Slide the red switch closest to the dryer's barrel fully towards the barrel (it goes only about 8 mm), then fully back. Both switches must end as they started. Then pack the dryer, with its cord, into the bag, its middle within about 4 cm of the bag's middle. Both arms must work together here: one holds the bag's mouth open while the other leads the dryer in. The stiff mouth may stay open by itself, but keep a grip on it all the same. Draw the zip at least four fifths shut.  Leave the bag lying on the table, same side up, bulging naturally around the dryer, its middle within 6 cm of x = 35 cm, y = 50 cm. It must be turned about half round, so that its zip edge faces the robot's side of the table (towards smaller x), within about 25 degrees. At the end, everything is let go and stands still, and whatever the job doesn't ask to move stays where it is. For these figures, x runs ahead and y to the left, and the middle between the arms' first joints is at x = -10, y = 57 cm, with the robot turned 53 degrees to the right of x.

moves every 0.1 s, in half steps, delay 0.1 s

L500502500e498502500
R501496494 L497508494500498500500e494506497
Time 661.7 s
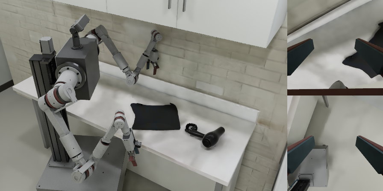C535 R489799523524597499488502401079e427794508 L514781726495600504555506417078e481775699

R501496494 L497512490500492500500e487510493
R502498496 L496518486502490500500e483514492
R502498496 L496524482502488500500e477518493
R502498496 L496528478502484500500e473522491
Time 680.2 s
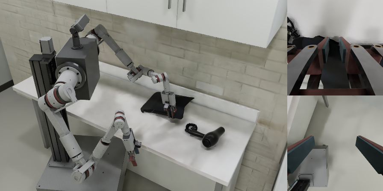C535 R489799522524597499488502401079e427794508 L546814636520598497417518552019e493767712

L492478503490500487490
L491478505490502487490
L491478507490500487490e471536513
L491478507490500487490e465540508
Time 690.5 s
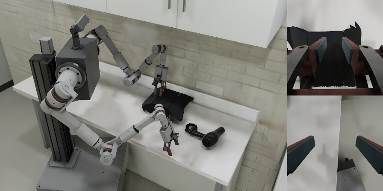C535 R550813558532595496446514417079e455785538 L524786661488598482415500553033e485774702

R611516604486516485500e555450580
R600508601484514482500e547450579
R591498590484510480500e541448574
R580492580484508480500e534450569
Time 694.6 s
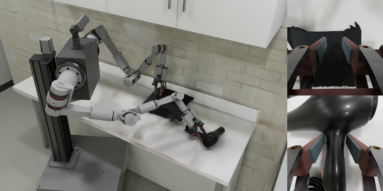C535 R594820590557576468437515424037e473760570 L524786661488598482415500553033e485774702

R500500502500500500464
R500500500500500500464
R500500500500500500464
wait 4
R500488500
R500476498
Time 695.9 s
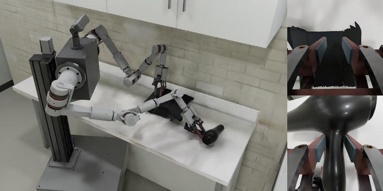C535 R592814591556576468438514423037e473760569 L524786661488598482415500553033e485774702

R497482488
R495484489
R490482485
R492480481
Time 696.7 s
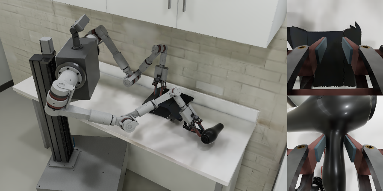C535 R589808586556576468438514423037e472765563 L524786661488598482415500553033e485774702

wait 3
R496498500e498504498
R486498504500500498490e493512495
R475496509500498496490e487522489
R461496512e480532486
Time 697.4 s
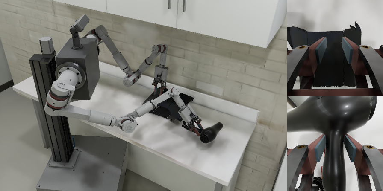C535 R586807587558576469438515423037e470767562 L524786661488598482415500553033e485774702

R445496516498496496490e474538483
R428496524498494496490e467546478
R413502530498492498490e463548476
R399504536498490498490e457550475
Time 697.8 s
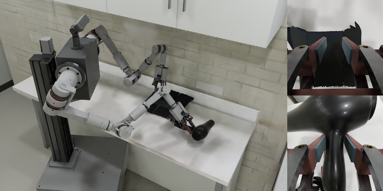C535 R571806592560574470442515420037e464776558 L524786661488598482415500553033e485774702

R383508537498488498490e450552471
R372512539500486498490e448552470
R361516538500486500490e444550472
R357518534500486502490e445544476
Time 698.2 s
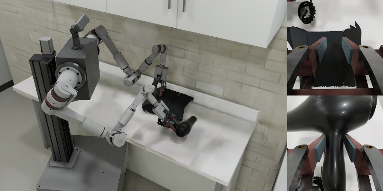C535 R543808600563573475450515415037e453787552 L524786661488598482415500553033e485774702

R360516530500484504490e447540476
R368514525500484504490e451534477
R381514518502486504490e455528479
R401512511502490504490e462522484
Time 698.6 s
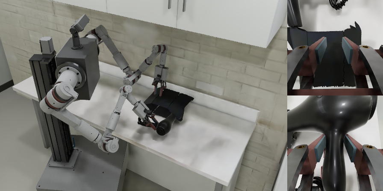C535 R514811606564575484460515410037e443794547 L524786661488598482415500553033e485774702

R426508506500492502490e473516489
R458504505e485508494
R486502500e496502498
R498500500
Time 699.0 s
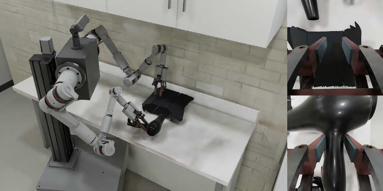C535 R504812605564576485462514408037e439797545 L524786661488598482415500553033e485774702

hold
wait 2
R505504507
R508508515
R508510515
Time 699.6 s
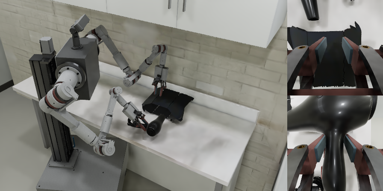C535 R505813607564576485462514409037e439797545 L524786661488598482415500553033e485774702

R505506511
R507506509
R507506511e487504514
R507506511e486506516
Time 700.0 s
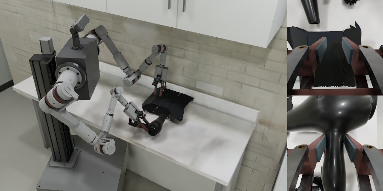C535 R507814609564576485462514408037e438797547 L524786661488598482415500553033e485774702

R505508511
R505506507
R502502504
R502504504
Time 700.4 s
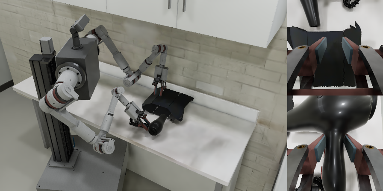C535 R508815611563576485462514409037e437797549 L524786661488598482415500553033e485774702

R503506506
R503506506
R502506504
R502506504e487506508
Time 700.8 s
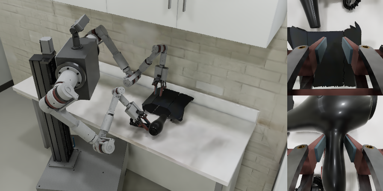C535 R508817612564576485462514409037e437797550 L524786661488598482415500553033e485774702

R502506504e487506510
R498506504
R500504502
R502504502
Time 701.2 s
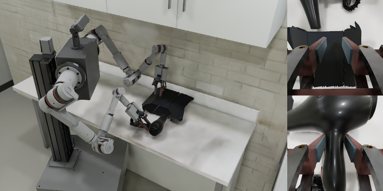C535 R509818612564576485462514409037e435798551 L524786661488598482415500553033e485774702

R500504500
R500504500
R500506500
R500506500
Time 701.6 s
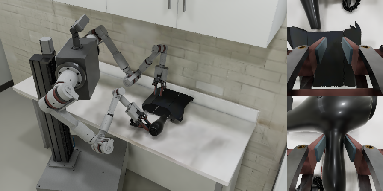C535 R509818613564576485462514409037e435798551 L524786661488598482415500553033e485774702

R500504500
R500504500e487506506
R500506500e487506506
R498508500
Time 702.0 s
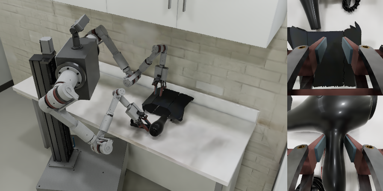C535 R509820613564576485462514409037e434799551 L524786661488598482415500553033e485774702

hold
R500500500500500500524
R500500500500500500524
R500500500500500500521
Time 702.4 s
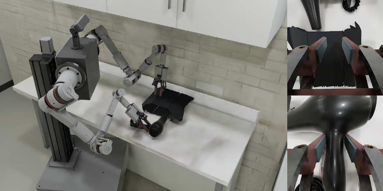C535 R509820613564576485462514409054e433799551 L524786661488598482415500553033e485774702

R500500500500500502506
hold
hold
hold
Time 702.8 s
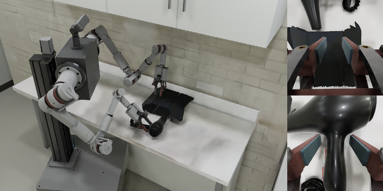C535 R509819613564576486462515409059e433799551 L524786661488598482415500553033e485774702

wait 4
R496488500
R492478501
R494482503
R494482503
R492476501
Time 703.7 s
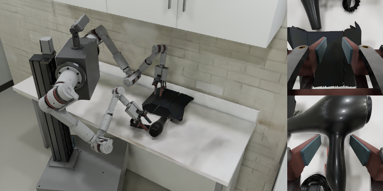C535 R508815613564576486462515409059e434798552 L524786661488598482415500553033e485774702

R496482500
R498484496500488498519
R495478493498478496519
R495486491498486498513
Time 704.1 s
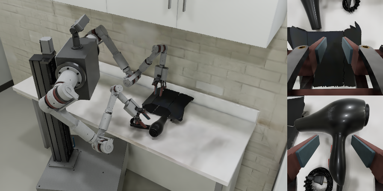C535 R506810614566575491470515406075e435798550 L524786661488598482415500553033e485774702

R499490488498482498500
R498488484498470496500
R499490478498468496500
R499492476498466496500
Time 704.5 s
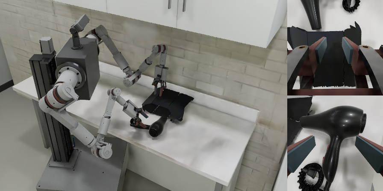C535 R505808612567574504490514402077e435798538 L524786661488598482415500553033e485774702

R501494476496466496500
R503496475496468496500
R503496475498468496500
R505498475496468496500
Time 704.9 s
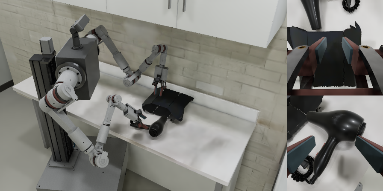C535 R505807608566572521518513402077e434796520 L524786661488598482415500553033e485774702

R507500475496468496500e483482421
R507500475496466496500e479480424
R509504475496468498500
R513506476498468498500
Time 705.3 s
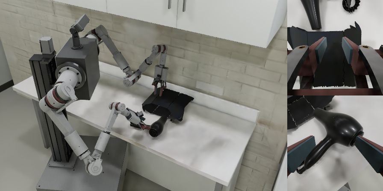C535 R506807605560571537544510411077e432791503 L524786661488598482415500553033e485774702

R515506476498468496500
R513510474496468496500
R508506483498482498500
R508506483498486500500e490492481
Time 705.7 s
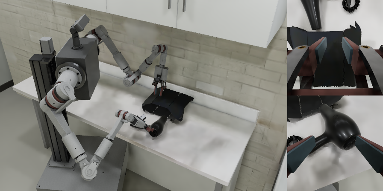C535 R510807600553570547562506421077e430785490 L524786661488598482415500553033e485774702

R511508487498476498500e491488477
R511508487498480498500
R508508485498484498500
R509506489498482498500
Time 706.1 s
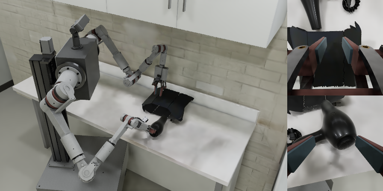C535 R510808600545570556574505433077e430782485 L524786661488598482415500553033e485774702

R509508487498484500500
R509506491498486500500
R507506491498486498500
R505504491500488498500
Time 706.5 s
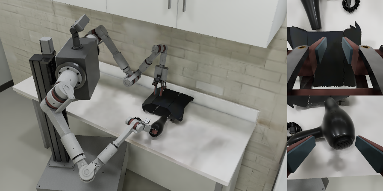C535 R512809598538570560582503443077e431779483 L524786661488598482415500553033e485774702

R505504491500490500500
R505504493498490500500
R505502493498490498500
R506502495500492498500
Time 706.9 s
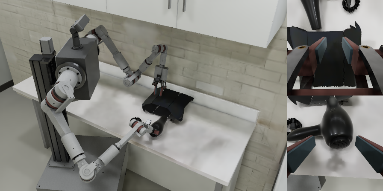C535 R513810596534570562587502450077e432777481 L524786661488598482415500553033e485774702

R504504496500494500500
R502502496500494500500
R504502496500494500500
R504504496498494500500
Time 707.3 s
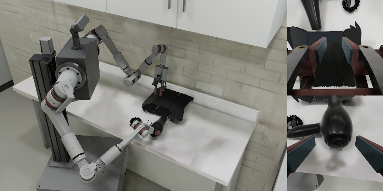C535 R514810596531570564589502455077e432777481 L524786661488598482415500553033e485774702

R504502496498494498500
R504502498500494498500
R504502498500494500500
R502502496500494500500
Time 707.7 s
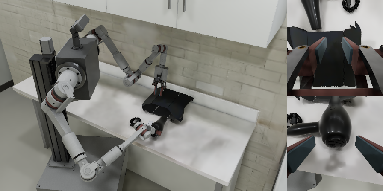C535 R515811595529570565591501459077e433776481 L524786661488598482415500553033e485774702

R502502496500494500500
R504502496498494500500
R504502496498494500500
R504502498500494500500
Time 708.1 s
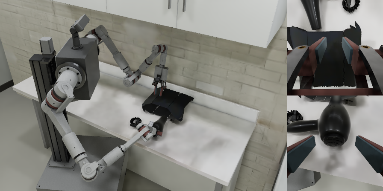C535 R515811594526571566593500463077e434775480 L524786661488598482415500553033e485774702

hold
hold
hold
hold
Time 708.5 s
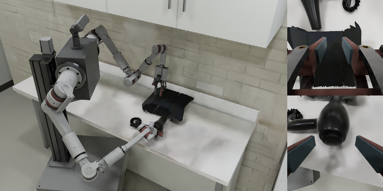C535 R516811593525571566593500464077e435775481 L524786661488598482415500553033e485774702

R500506504
R501510510
R499510512
R499510510
R501506506500498500500
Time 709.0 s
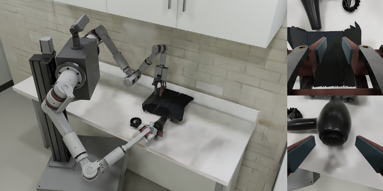C535 R516813595525571566593500465077e435776482 L524786661488598482415500553033e485774702

R501506506
R503506508
R503506508
R501506506
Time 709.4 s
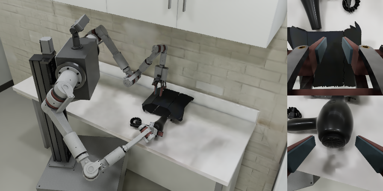C535 R516815596524571566594501465077e436776483 L524786661488598482415500553033e485774702

R500506504
R500506504
R500504504
R502502504
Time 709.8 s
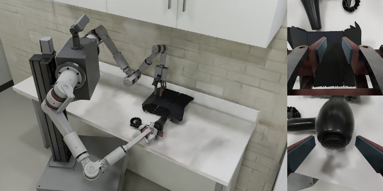C535 R516816597524571566594501465077e436777483 L524786661488598482415500553033e485774702

R502504502
R500504502
R500502504
R502502504
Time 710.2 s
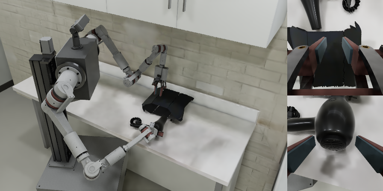C535 R516816598524571566594500465077e436777484 L524786661488598482415500553033e485774702

R502504504
R500504504
R500504502
R502504502
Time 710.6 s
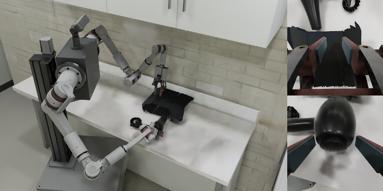C535 R517817599524571566594501465077e437777485 L524786661488598482415500553033e485774702

R502504504
R500504504
R500502502
R500502502500498500482
